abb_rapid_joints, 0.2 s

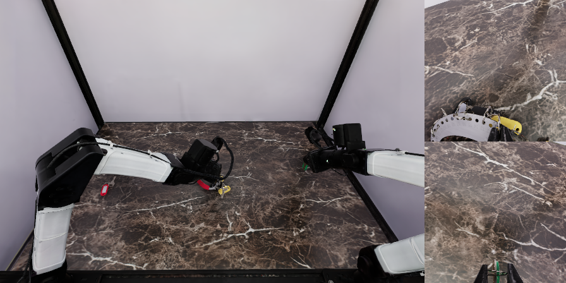R joints 7 77 41 -8 -8 -14, 367 -350 109, 70 19 -69, 33 -94 7, 20. L joints -54 117 75 3 -18 -14, 361 -12 74, 67 -42 -62, -53 -85 0, 2. Camera -171 2 656, 76 0 -65, -1 -100 0
T_ROB_R: MoveAbsJ [6.9,77.2,41.4,-8.3,-7.9,-14.0], vmax, fine, tool0;
T_ROB_R: g_MoveTo 19.6;
T_ROB_L: MoveAbsJ [-54.3,117.4,75.0,2.8,-17.9,-13.5], vmax, fine, tool0;
T_ROB_L: g_MoveTo 1.7;

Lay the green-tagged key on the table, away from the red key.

T_ROB_R: MoveAbsJ [3.6,81.6,44.4,-9.7,-3.8,-8.2], vmax, fine, tool0;
T_ROB_R: g_MoveTo 17.6;
T_ROB_L: MoveAbsJ [-55.0,121.2,82.7,-3.8,-26.8,-21.3], vmax, fine, tool0;
T_ROB_L: g_MoveTo 0.0;
